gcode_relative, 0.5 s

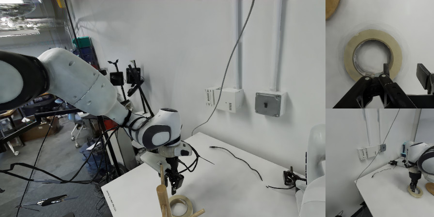R 571 36 83, -18 -2 -98, -13 99 1, 46. Camera 333 -425 628, 48 81 -34, 82 -55 -16

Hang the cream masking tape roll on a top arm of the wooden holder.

G91 G1 X-5.2 Y-0.2 Z-54.0 A0.0 B0.0 C0.0 S46.3
